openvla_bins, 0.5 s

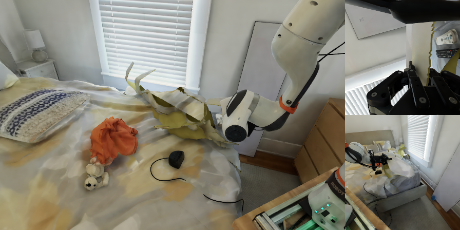R 302 -47 909, 28 -32 91, -36 84 40, 19. Camera 712, 4 -83 -56

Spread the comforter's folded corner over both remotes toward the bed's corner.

135 129 137 126 128 127 0
